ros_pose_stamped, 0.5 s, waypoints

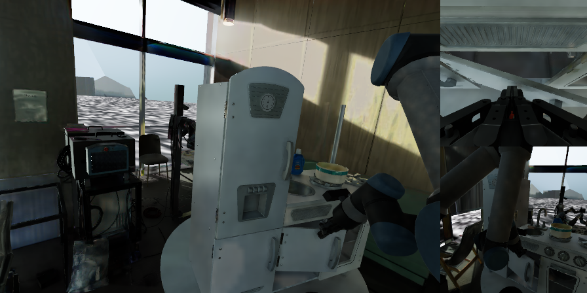R 442 -201 353, 51 -13 -85, -25 -97 0, 1. Camera 143 510 780, 78 -59 -21, -59 -80 8
pose: {position: {x: 0.4424, y: -0.2011, z: 0.3527}, orientation: {x: 0.954, y: -0.119, z: 0.273, w: 0.033}}
gripper: {position: 0.0012}

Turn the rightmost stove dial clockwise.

pose: {position: {x: 0.4809, y: -0.2223, z: 0.3534}, orientation: {x: 0.949, y: -0.121, z: 0.291, w: 0.036}}
gripper: {position: 0.0000}
